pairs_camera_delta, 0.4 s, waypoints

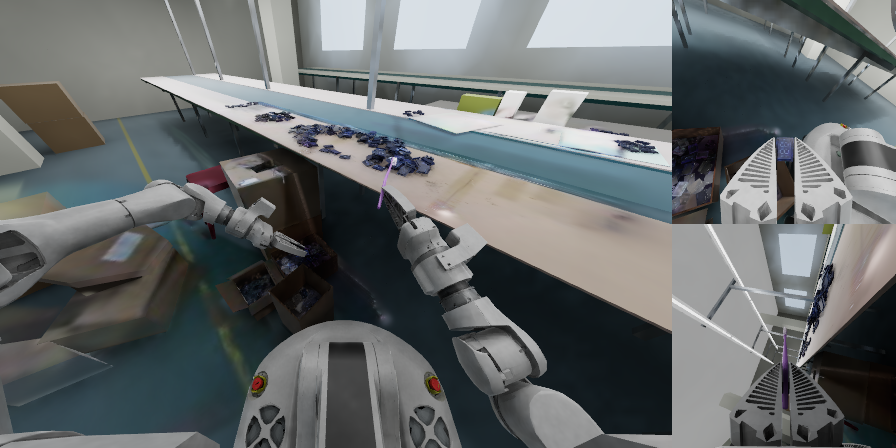R 123 -75 461, -31 -76 57, 15 55 82, 10. L -120 90 665, 78 45 44, 32 32 -89, 30. Base. Camera 315, -1 -75 -66

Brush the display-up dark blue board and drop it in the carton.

R: position x=-7 y=+2 z=+1 rotation rx=-0.5 ry=-2.2 rz=+3.0 grip=-10 | L: position x=-16 y=+17 z=+12 rotation rx=-1.4 ry=-0.6 rz=-0.3 grip=-7
